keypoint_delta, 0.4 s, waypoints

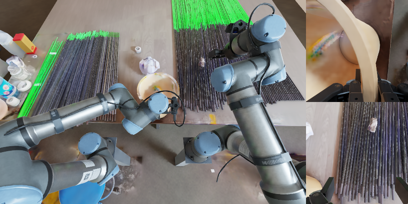R 320 539 522, -2 87 49, 100 2 1, 88. L 9 749 354, 0 93 37, -1 37 -93, 19. Camera 1789, -2 89 46, 100 2 0

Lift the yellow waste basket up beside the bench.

L500497499501514463501484537
